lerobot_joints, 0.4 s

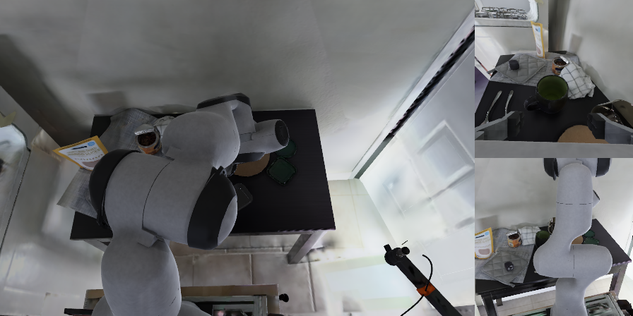R joints -14 19 -7 -129 61 126 -99, 511 -97 172, 23 64 -73, 96 -27 6, 77. Camera 1 -162 1105, 46 0 -89, 0 -100 0
{"j1.pos": -14.3, "j2.pos": 18.8, "j3.pos": -7.4, "j4.pos": -128.7, "j5.pos": 61.0, "j6.pos": 125.6, "j7.pos": -98.7, "grip.pos": 99}

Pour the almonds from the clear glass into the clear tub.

{"j1.pos": -32.0, "j2.pos": 55.2, "j3.pos": -0.8, "j4.pos": -82.9, "j5.pos": 70.5, "j6.pos": 90.3, "j7.pos": -95.5, "grip.pos": 100}
